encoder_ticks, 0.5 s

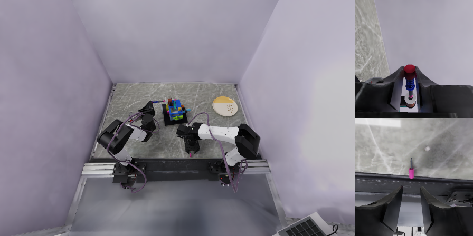R joints 61 88 55 -56 2 57, 92 -89 59, 4 0 -100, 7 -100 0, 35. L joints -33 94 26 69 -51 -89, 390 185 186, 95 32 1, -1 0 100, 21. Camera -196 22 937, 53 -3 -85, -2 -100 2
2741,3049,2675,1408,2073,2696,35,1670,3115,2340,2838,1464,1034,21

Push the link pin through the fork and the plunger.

2626,3185,2800,1302,1949,2575,35,1670,3115,2340,2838,1464,1034,0
